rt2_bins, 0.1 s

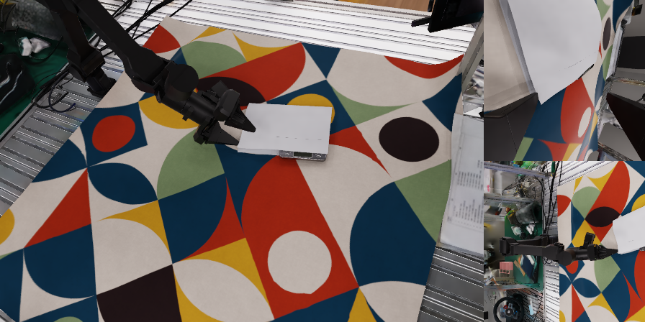R 497 -36 58, 79 9 -61, 60 6 79, 86. Camera 815 -396 689, -38 40 -84, 87 45 -18

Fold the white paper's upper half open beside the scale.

0 130 129 130 128 128 129 0
